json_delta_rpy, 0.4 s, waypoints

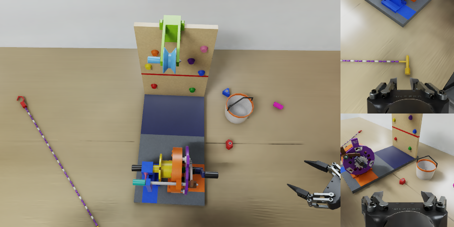R 343 -331 178, 55 60 -58, 74 -68 0, 82. L 180 263 67, 28 -35 -90, -78 -63 0, 29. Camera 152 1 913, 45 0 -90, 0 -100 0

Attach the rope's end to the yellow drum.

{"right": {"position": {"x": 0.0, "y": 0.1, "z": 0.0}, "rotation": {"roll": 0.1, "pitch": 0.0, "yaw": 0.0}, "grip": 0.80}, "left": {"position": {"x": 5.0, "y": -28.0, "z": -38.7}, "rotation": {"roll": 0.1, "pitch": -0.1, "yaw": -1.7}}}
